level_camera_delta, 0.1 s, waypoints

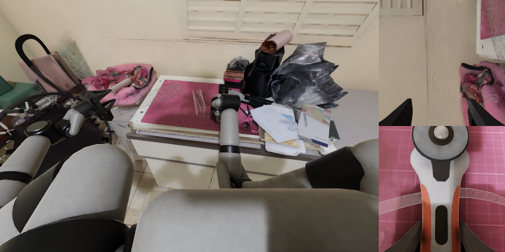R 158 449 549, 9 70 71, 99 0 -12, 28. L -330 318 481, 51 0 86, 0 100 0, 44. Base. Camera 472, 0 72 69, 100 0 0

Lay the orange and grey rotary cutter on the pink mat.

R500502499500499500472 L500500500500500501499 B500500500
